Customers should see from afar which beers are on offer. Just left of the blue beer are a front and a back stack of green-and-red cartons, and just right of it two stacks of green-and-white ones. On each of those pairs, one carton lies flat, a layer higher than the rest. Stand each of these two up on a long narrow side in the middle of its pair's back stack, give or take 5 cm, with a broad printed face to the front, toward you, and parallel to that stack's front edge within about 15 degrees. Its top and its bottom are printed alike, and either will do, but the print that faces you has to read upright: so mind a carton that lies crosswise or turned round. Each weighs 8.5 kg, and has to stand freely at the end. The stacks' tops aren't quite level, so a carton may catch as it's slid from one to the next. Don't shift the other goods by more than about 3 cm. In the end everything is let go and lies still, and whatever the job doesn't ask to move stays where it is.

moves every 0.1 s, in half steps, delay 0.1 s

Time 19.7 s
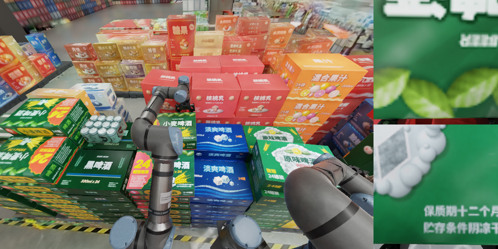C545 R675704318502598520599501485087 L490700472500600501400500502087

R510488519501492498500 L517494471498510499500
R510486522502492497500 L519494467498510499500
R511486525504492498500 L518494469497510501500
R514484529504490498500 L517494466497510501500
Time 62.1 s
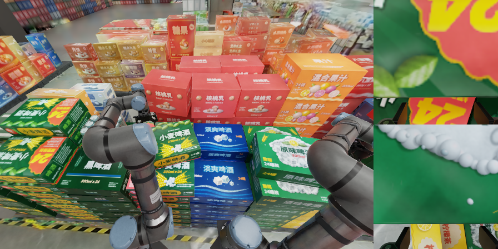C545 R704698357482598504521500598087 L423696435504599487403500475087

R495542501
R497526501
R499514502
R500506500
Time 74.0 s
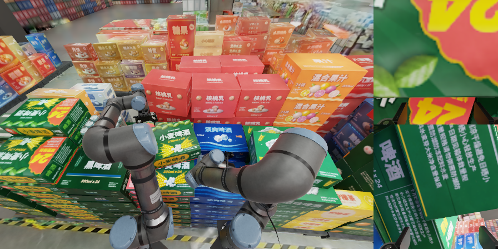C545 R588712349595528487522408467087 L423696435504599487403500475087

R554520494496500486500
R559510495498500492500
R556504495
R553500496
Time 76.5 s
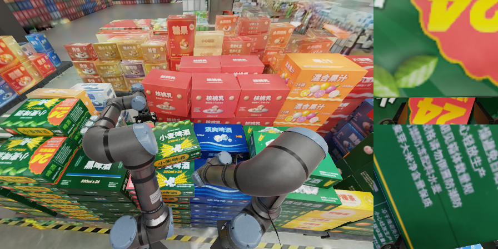C545 R602712348597520486514409462088 L423696435504599487403500475087

R504480500493498500500
R503476499490498501500
R503474499490498501500
R504468498487498502500
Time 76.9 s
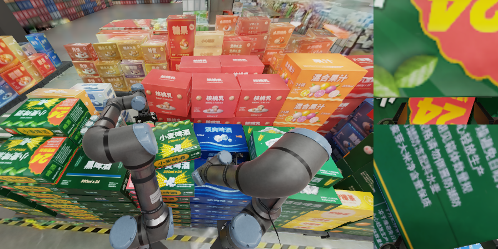C545 R602710348597521486514408464088 L423696435504599487403500475087

R505464499487498502500
R504464500486498501500
R504462500485498503500
R505460503483498502500
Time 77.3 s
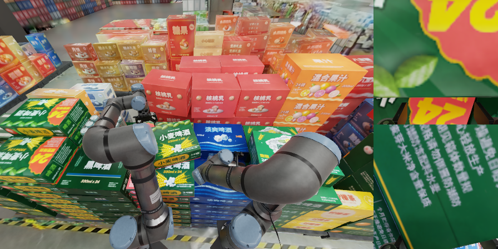C545 R603706348597521486516406468088 L423696435504599487403500475087

R503458506483498502500
R504448509479498504500
R505434512475496504500
R504432516475496504500
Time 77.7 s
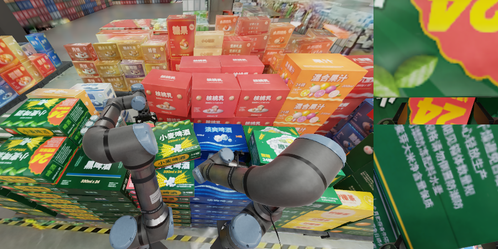C545 R603704348597521485517405473088 L423696435504599487403500475087

R503438518475498504500
R505432524474498506500
R505418528467498504500
R506410534465498505500
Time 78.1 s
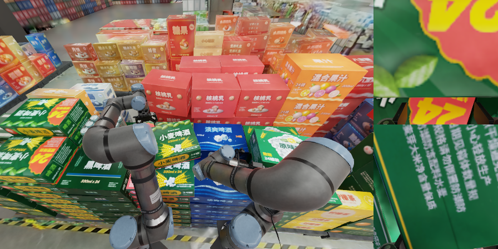C545 R604701349596522484518404478088 L423696435504599487403500475087

R508394542459498507500
R508386546457498507500
R510370554449496508500
R514372556451494509500
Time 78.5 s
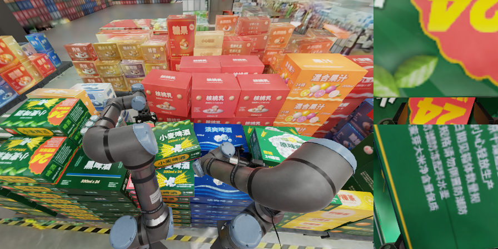C545 R604698350596522482519403484088 L423696435504599487403500475087

R515360566447490508500
R514376564454484508500
R514400556464480507500
R512418555470474508500
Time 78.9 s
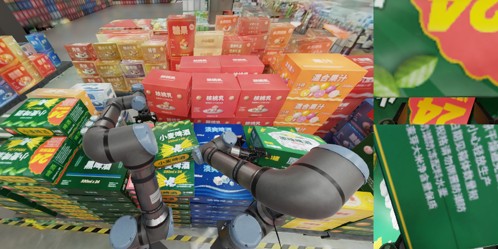C545 R605684357596522481523403505088 L423696435504599487403500475087

R512426555474470508500
R515424562474466513500
R519406583468456516500
R523394596464448518500
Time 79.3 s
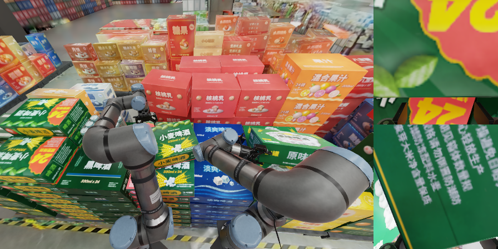C545 R606681359596523484525404511088 L423696435504599487403500475087

R520400593469450517500
R515422578475458516500
R515426578477456517500
R518416593475448520500
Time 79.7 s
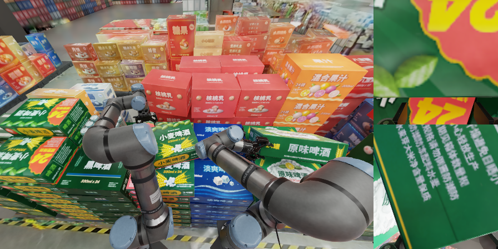C545 R607674365596527493528407523088 L423696435504599487403500475087

R517414595477448519500
R514430572484458516500
R511450553489470512500
R507466536493480508500
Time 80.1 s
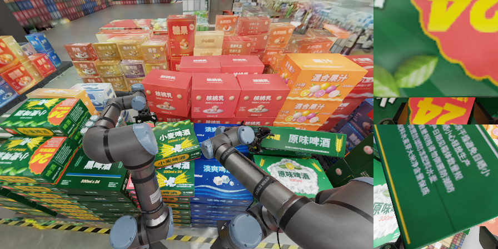C545 R609666375594534508530412537087 L423696435504599487403500475087

R508468535493482508500
R506470529495486504500
R503480518496492502500
R501488510
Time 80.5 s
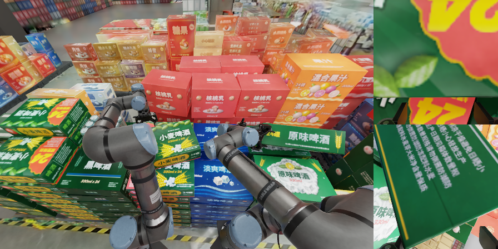C545 R610664379592538513530414541087 L423696435504599487403500475087

R500490507
R499492506
R500494504
R498494503
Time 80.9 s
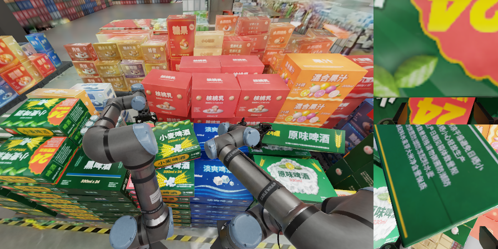C545 R611663379592538513529414543087 L423696435504599487403500475087

R498496503
R498496503
R498496503
hold
R499498502
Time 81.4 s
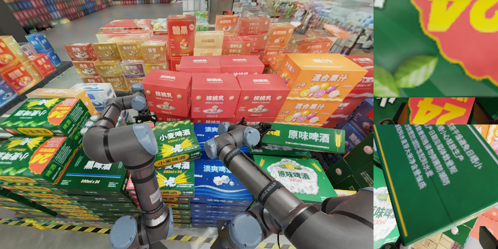C545 R610662379591538513529414542087 L423696435504599487403500475087

R502500501
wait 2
R503500502501494503500
R502500504501490505500
R504500509503478511500
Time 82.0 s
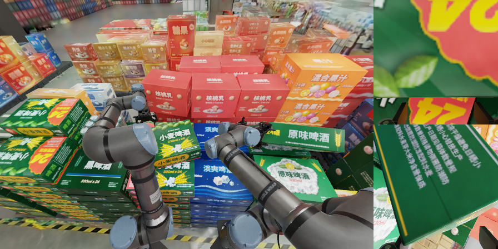C545 R611662380591538514530414542087 L423696435504599487403500475087

R505498512505470515500
R506498517507462520500
R507496520509454524500
R506496522510450527500
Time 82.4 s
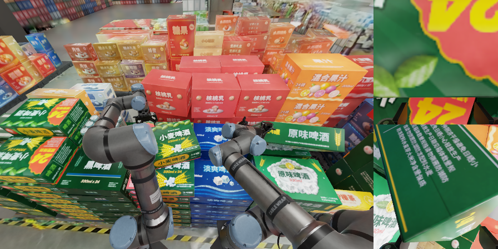C545 R611662381586544525530415544087 L423696435504599487403500475087

R506496522511448529500
R504498521514446529500
R503498518515446530500
R499498518514442524500
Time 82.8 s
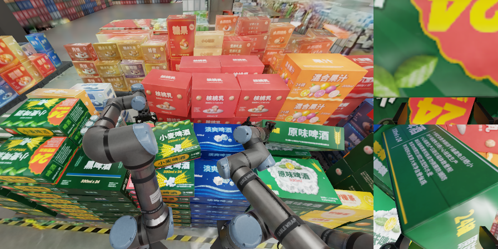C545 R612661384573552543531417547087 L423696435504599487403500475087

R495500516514440520500
R490498517510438510500
R486498517506436501500
R480498519502438489500
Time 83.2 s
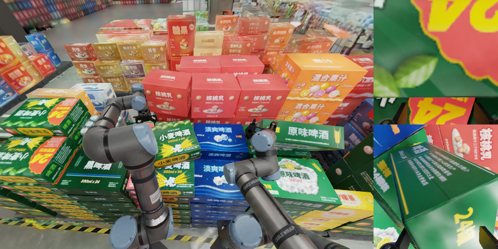C545 R612661386555556562528418549087 L423696435504599487403500475087

R476498518498442480500
R470500515494444474500
R469502514492446470500
R465504512490448469500
